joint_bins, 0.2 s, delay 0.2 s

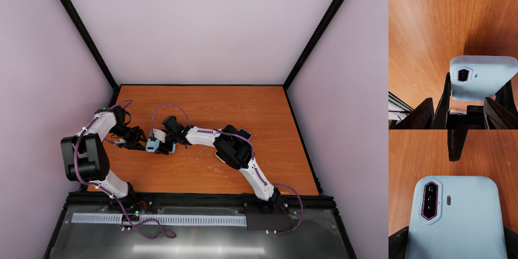R joints 55 134 95 -9 -26 -25, 282 213 32, 0 75 -67, 100 -1 -1, 75. L joints 10 95 64 -69 28 -79, 257 267 88, -6 -48 -87, 100 -1 -6, 43. Camera -118 0 851, 52 2 -85, 2 -100 -2

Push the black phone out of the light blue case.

128 129 128 129 128 128 98 128 129 126 131 128 128 120
